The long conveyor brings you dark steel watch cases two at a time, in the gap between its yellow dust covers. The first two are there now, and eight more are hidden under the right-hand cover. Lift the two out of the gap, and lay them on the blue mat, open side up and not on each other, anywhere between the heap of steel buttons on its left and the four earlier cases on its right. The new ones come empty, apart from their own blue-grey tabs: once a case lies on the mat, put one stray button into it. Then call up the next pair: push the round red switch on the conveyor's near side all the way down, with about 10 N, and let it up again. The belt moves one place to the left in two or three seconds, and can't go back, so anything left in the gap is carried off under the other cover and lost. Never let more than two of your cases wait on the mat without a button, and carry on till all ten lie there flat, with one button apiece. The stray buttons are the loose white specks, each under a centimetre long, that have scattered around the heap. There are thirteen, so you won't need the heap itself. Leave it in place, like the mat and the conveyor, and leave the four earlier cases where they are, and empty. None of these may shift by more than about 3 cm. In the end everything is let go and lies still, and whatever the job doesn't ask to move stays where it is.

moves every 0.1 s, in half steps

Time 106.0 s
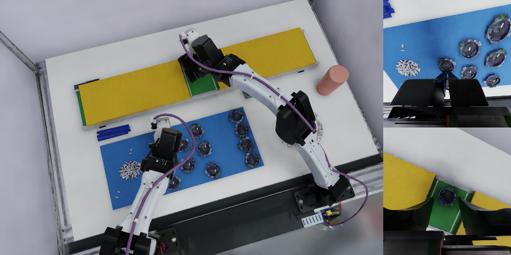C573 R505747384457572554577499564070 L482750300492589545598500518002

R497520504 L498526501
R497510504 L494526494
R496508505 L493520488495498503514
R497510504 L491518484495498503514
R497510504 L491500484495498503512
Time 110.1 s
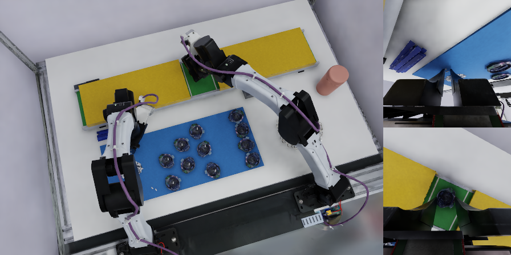C573 R506746381454572551574500567049 L451757310501600496594498465015

R508400370514444517490 L497504511
R513420351514438517490 L499504510
R527452330510434513490 L498504508
R535472320508432510490 L498502505
R532472331511434512490 L499502503
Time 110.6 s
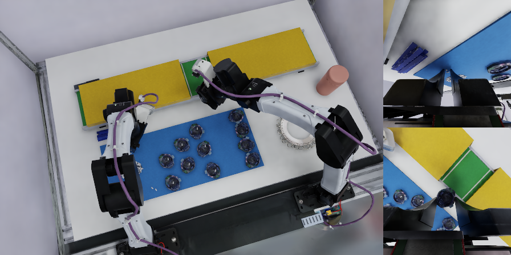C573 R516739350439572533548501588049 L451757311501600498593498464015

R531464346514440517490 L499502503
R518474376518454520490 L499502503
R512490397519466522490 L497502504
R508538424510478515490 L497502504
R514580442503484505490 L497502504
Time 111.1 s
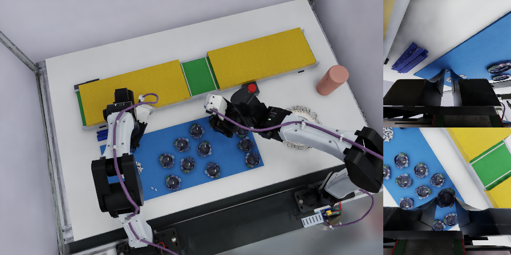C573 R523742328430569521527498596049 L451757311501600498593498464015

R509582467499490503490
R504570482497494504490
R492544490499494507490
R489528492502494508490
R498524488498494505490
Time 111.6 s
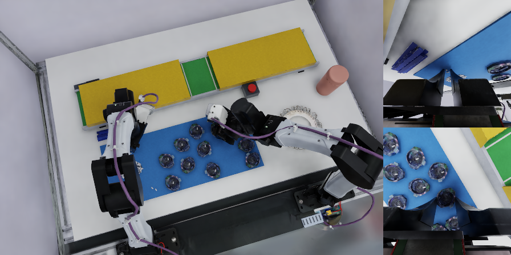C573 R525752326432570520526498596049 L451757311501600498593498464015

R507530480495494498490
R511530478494494497490
R509526479495494498490
R507522480495494498490
R505520481495494498490
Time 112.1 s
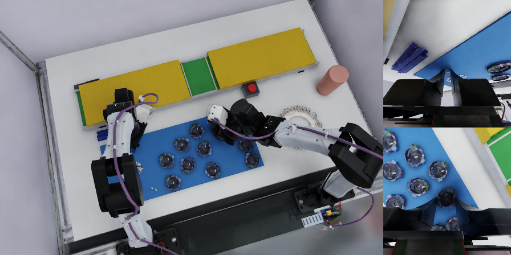C573 R526754325432571520526498596049 L451757311501600498593498464015

R504516482496494500490
R504516482496494500490
R503514485496494500490
R500508488
R497502495
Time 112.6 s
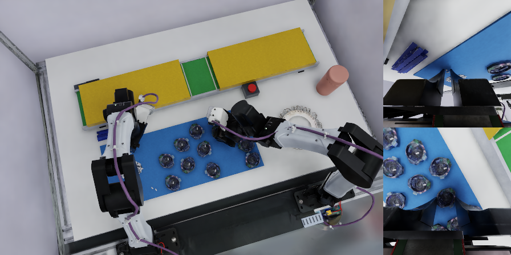C573 R526756324432571517525500597049 L451757311501600498593498464015

R497502495
R498502497
R499502498
R501496497500500500516 L499504503502500499485
R501492497500500500516 L499506503502500499485
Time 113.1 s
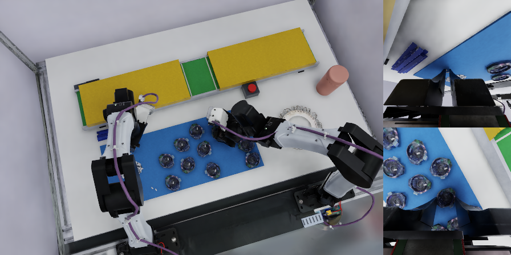C573 R526756323432571517524500597049 L451757311501600498593498464009

R502474499500500500516 L498504501500500500491
R503456505 L498502501
R516430507498500497500 L498486501
R525402511494498494500 L498468501
R557396544493512488460 L511434499
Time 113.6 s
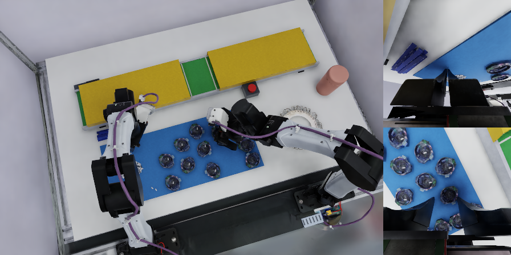C573 R527750322433573512521503598059 L451757311501600498593498464002

R590408576492528477460 L523398496497498499499
R600438582486546467460 L560388530514492497499
R592460568481554458474 L597388558531486494499
R591474569477560455478 L624410546542478493499
R600488582474570453493 L634420531551472490499
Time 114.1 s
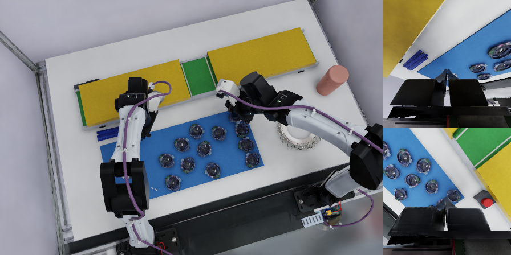C573 R538738337447582521543504590000 L463747319500600509594503466002

R609496593473576451500 L643430523557466487499
R611492596476578452500 L651440524556464485499
R581484588482564464500 L662450536557466482499
R556480581488552475500 L666460538555466483499
R543484581499536489500 L665456541557468480499
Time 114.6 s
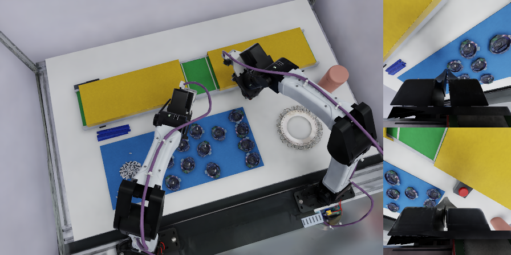C573 R548739356470592526571503570000 L494745322503593536597506476002

R539488586506524499500 L662444549563468477499
R554506559502518495500 L634450531556472478499
R557514541499514489500 L605460508547474481499
R541506525500510491500 L576466506532478484499
R528494517502506492500 L562462516524482486499
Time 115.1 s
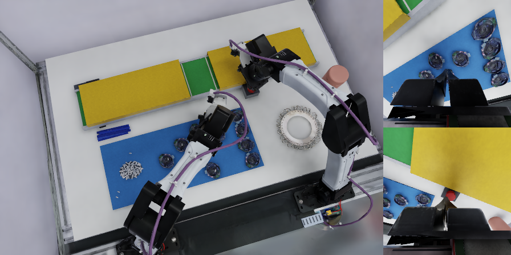C573 R554744363475593526577503564000 L517747322505584554598505483002

R520484512503504494500 L559460531522484486499
R518480513504504495500 L558474534518488488499
R518480513504504495500 L548496524511490491499
R518480513504504495500 L535512510503492494499
R517482511504504495500 L520498507504492495499
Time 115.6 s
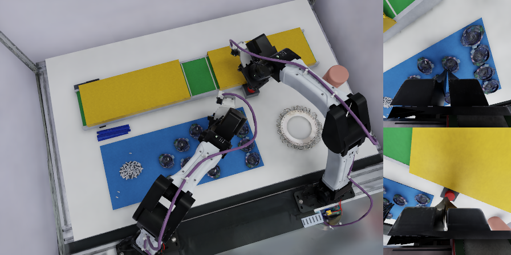C573 R555744364475593526577503564000 L525751323505582557599503486002

R517484509503504496500 L515482510506494494499
R511488503 L511470512508494493499
R506490499 L512466514508494493499
R501494497 L511466512508494493499
R501496497 L511466512508494493499
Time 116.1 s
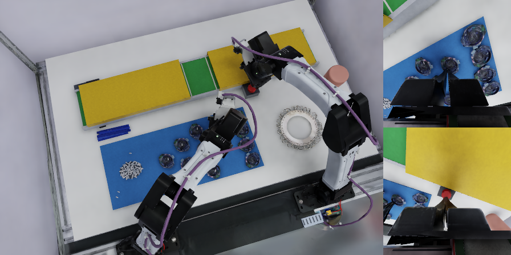C573 R556742365478594527578501563000 L526751324505582557599503487002

R499496498 L510468510509496495499
R497496499 L508474507507498496499
R497496499 L504480503
R497496499 L501482502
R497496499 L499482503
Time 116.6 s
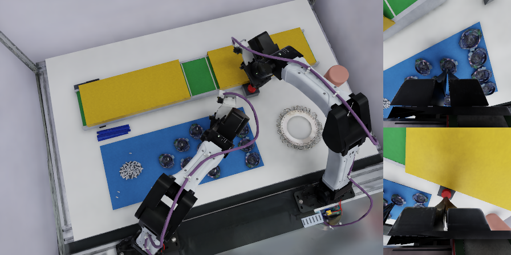C573 R557742365478594527578501562000 L527750325505581559599502489002

R497496499 L499484503
R497496499 L501486502
R497496499 L500492500
R497496499
R497496499 L497504499
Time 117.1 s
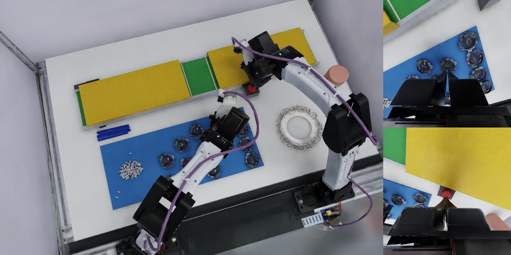C573 R557742365478594527578501562000 L527747325506580560599501489002

L497504499
L497504499
L497504499
L499504498
L499504498
L497504499
L499504498
L499504498
L499504498
R500508500 L499520498
R500516500 L499534498
R500528500 L499540498
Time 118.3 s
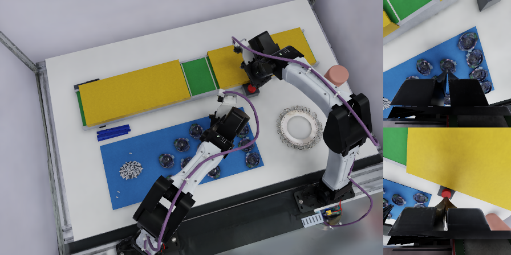C573 R556742365477593528578501563000 L527747325507579561599500489002

R500540500 L498548497
R503552498 L496546493
R502558499 L496542493495500503499
R500558500 L496536493495500503514
R500558500 L496532493493500504514
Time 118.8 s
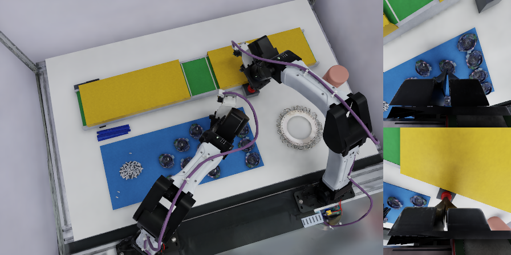C573 R556746365477593528578500563000 L528748326507578562599499489008

R500552500 L496516493493500504512
R502548499 L496498493493500504500
R501542497 L460490481491498505500
R503542496 L425482473490496503500
R503540496495500496500 L403488458483478498506
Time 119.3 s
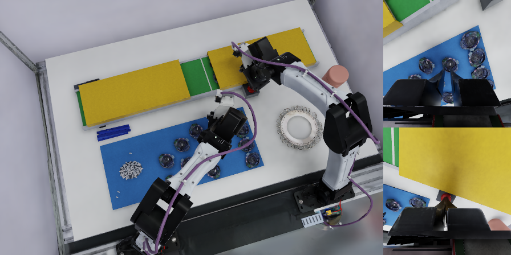C573 R556747366476592530578500563000 L525747325506579560599501490015

R504540495495500496500 L391500444474462494506
R507516484492500493500 L416512448464446485505
R512492477485502490500 L440526446458438478500
R493460492493506492500 L425532439453428473500
R475428509500512496500 L407522440456420470500
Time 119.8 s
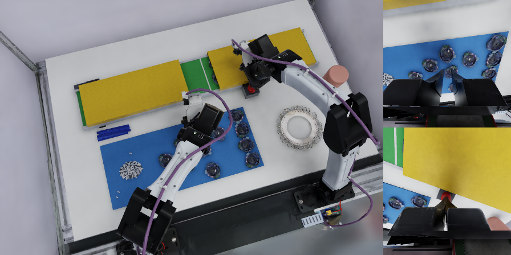C573 R556745366476593529578500562000 L508744319495587549598494520021

R418422530518516508540 L383514442457412469500
R372424541532518521540 L374504442459410468500
R342462533534518524540 L374502437459410468500
R328488532535518526537 L376508434456410467500
R354512517526518522533 L382510433456408465500
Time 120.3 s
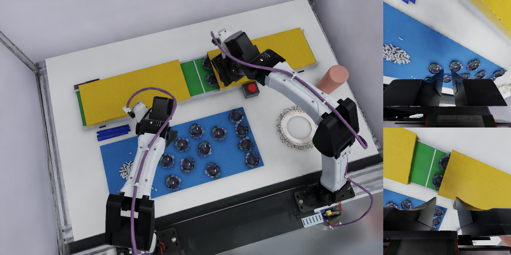C573 R530731370467582547580499560065 L478744313488596524564489576021

R384524505521518518520 L389506436456406465500
R413522507514518513500 L417504457461414467500
R423522518510516510500 L442508473465422469500
R445544521501512502500 L459524484472442474500
R460560518496510497500 L461534487478456478500
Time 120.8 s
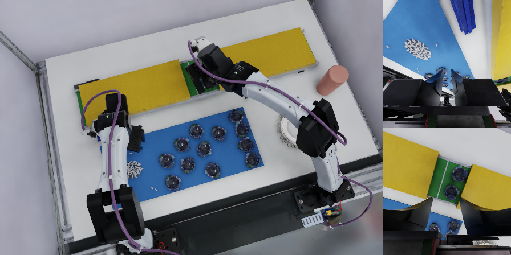C573 R513737368464577552582500557075 L458742310494600506518495598021

R482548512496510497500 L456538486487472484500
R493528508499508498500 L447542486490482490500
R495508507502508499500 L451550486493490492500
R496500509503506501500 L458560487493496492500
R496500509503506501500 L476570474488502491500
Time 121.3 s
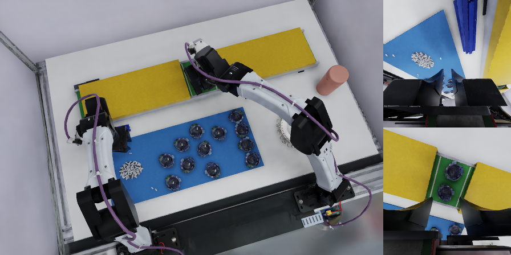C573 R512741369465579551583500556075 L448746311495600506505494600021

R495500507503506501500 L496578459482504487500
R495500507 L510566460482504487500
R494502506 L514550467484504488500
R495506503 L514534476487504489500
R497506502 L512530477490502490500
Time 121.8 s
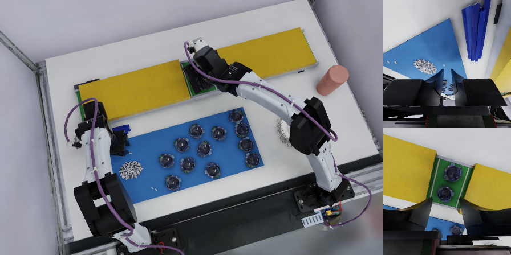C573 R512741370466578553584500554075 L445751308496600503506497600021

R498504501 L514530476487502489500
L514530476487502489500
L514528476488502491500
L512518480492500493500
L507506487495500496500
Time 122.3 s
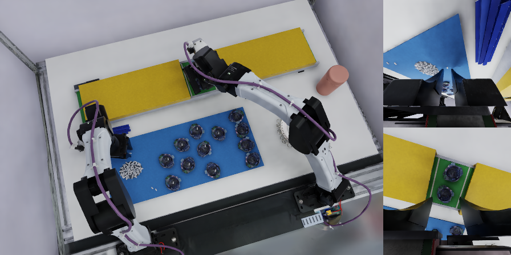C573 R512742370467578553585500553075 L447755306500600499507501600021

L503498496
hold
hold
hold
R498502501500520500500 L498502501
R499506503500540500500 L498508501
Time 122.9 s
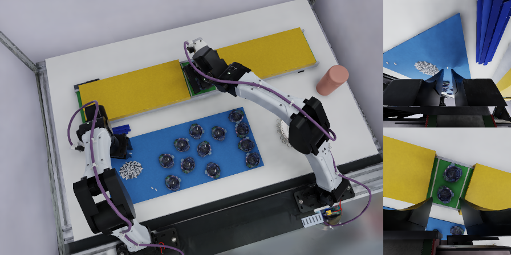C573 R511741371468577555586500550075 L447756306501600499507501600021

R498514501499554498500 L498512501
R508530493495558496500 L498518501500498500500
R519548489493544492500 L500518500
R528556489492530490500 L500514500
R530550492494518490500 L499510503
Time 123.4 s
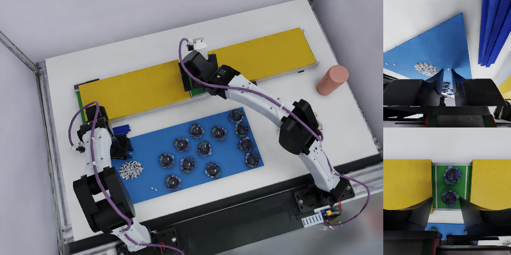C573 R507742371479576562595503530075 L447757305501600497507503600021

R527546492494510490500 L499506503
R527552492494508490500 L499506503
R525556491493506488500 L499506503
R523548492494504490500 L499506503
R519540494495504491500 L499504503
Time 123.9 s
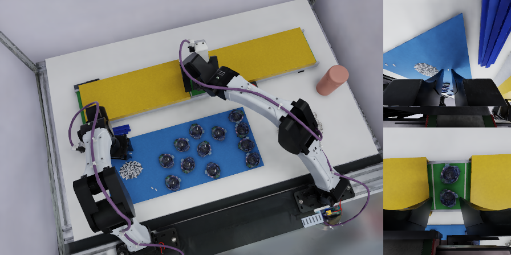C573 R509745371482576562596502526075 L447757305501600498507502600021

R519534494495502491500 L498504501
R519532494495502491500
R519534494495502491500
R518534492495502491500
R518530492495502491500
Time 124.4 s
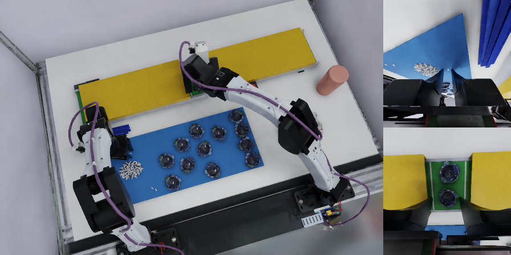C573 R510747370483577561597501526075 L447757305501600498507502600021

R513520495497502495500
R508510498
R504504500
hold
hold
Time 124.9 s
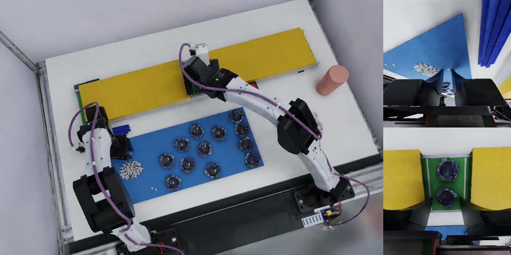C573 R510749370484578561597499526075 L447757305501600498506502600021

R502502499500500500460
R502502499500500500460
R503498498499500498460
R503494496498500497460
R492460482496498497460
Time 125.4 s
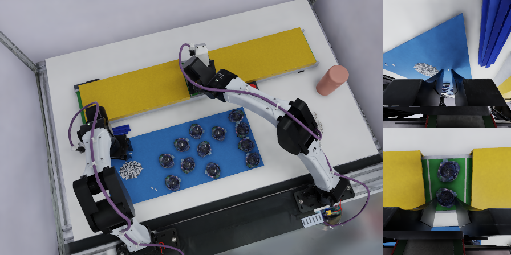C573 R510749370484577561597500525049 L447757305501600498506502600021

R481424465496494497460
R448408444500480504490
R413404429508464514490
R401434392506450510490
R399440368503440510490
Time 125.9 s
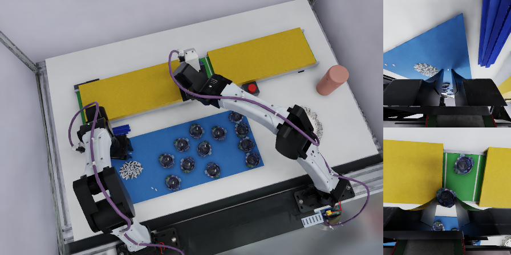C573 R501743359478578559593499537049 L447757305501600498506502600021

R390442348503432510490
R382442341501426511490
R380440349503430514490
R383440359507434517490
R393456386509450520490
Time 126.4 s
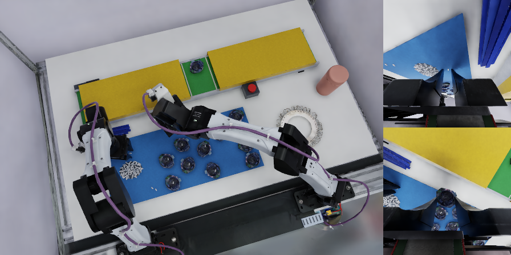C573 R483743329458579545572499569049 L447757305502600498506502600021

R398474408510462522490
R426510441507476517490
R454550462502484508490
R480564484499490503490
R495562498499494498490
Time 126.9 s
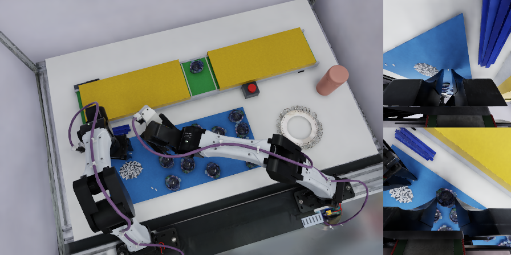C573 R475751317451577541564500577049 L447757305502600498506502600021

R490532503499494503490
R481506503500494509490
R488498502501494506490
R497502499498494501490
R500500500497494499490
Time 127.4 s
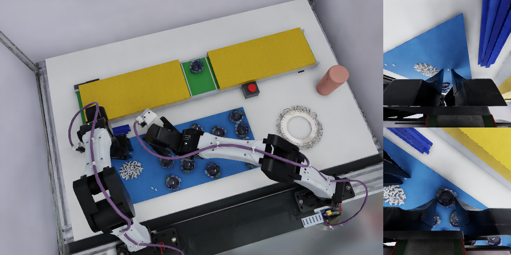C573 R476756317452578541564499577049 L447757305502600498506502600021

R500500500497494499490
R500500500497494499490
R499500498497494499490
R499500498497494499490
R499500498497494499490
R500500500497494499490
R500500500497494499490
R500498500497494499490 L498504501501498502479
R502496499497494499490 L498506501501498502479
R502494499497494499516 L498504497497500504488
R502492499497494499516 L499502487493500504500
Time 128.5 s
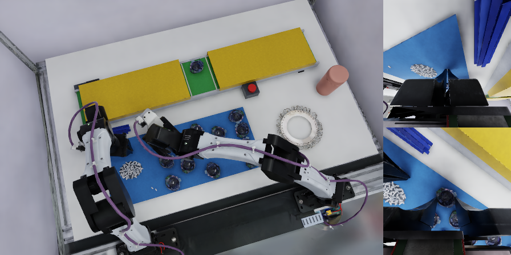C573 R476756317452578541564499577056 L447757307502600501506499600002

R502474499497494499515 L499486487493500504500
R496458493497492502500 L498468485493500504500
R503428494495490498500 L509434488493500504499
R513400495493490492500 L521398493491502505499
R499350535498488508500 L527392519505518513499
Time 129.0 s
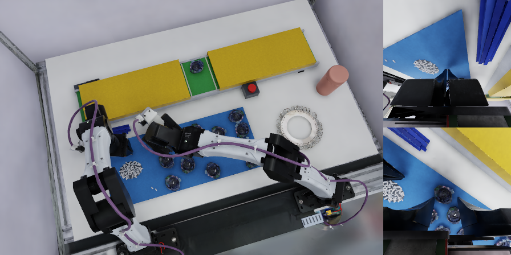C573 R478754317456580540564497577064 L448755306503600497505503600002

R482316579506486527500 L530398545518536524499
R513352618507488526513 L534420541526560531499
R548390640507492521513 L530436534528578535499
R564416645508492514510 L529444532530590538499
R562434640508490514500 L530452534534596541499
